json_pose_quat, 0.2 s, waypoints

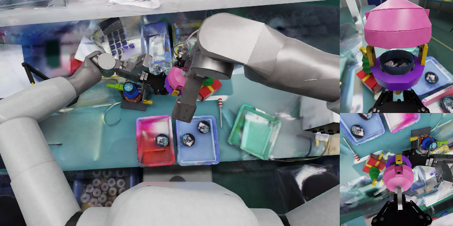R 412 -30 360, 38 11 -92, 25 94 22, 9. L 425 17 178, -24 -90 -36, -97 26 0, 20. Camera 138 3 855, 27 4 -96, 1 -100 -4
{"right": {"position": [0.412, -0.030, 0.360], "rotation": [0.182, 0.147, 0.969, 0.084], "gripper": 0.009}, "left": {"position": [0.425, 0.017, 0.178], "rotation": [0.449, 0.502, -0.654, 0.345], "gripper": 0.020}}

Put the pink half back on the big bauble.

{"right": {"position": [0.413, -0.028, 0.359], "rotation": [0.185, 0.146, 0.968, 0.085], "gripper": 0.000}, "left": {"gripper": 0.000}}
